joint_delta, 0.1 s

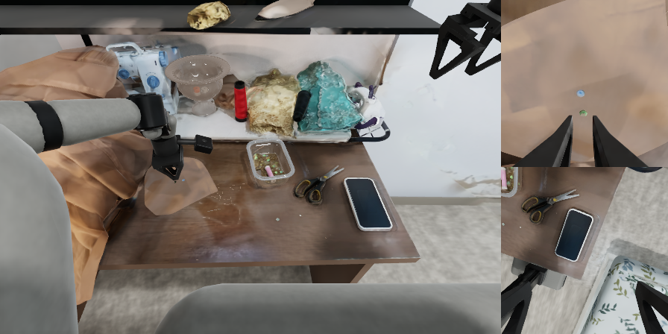R joints -94 57 -62 -83 57 89 -46, 477 -298 339, 13 14 -98, 35 -93 -9, 89. L joints -59 51 -69 -92 2 40 -60, 508 255 36, 0 -1 -100, -98 -20 0, 17. Torso joints 579. Base. Camera 62 58 527, 69 -1 -72, 0 -100 1

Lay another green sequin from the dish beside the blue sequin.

L471490503486503542494501 B500500500
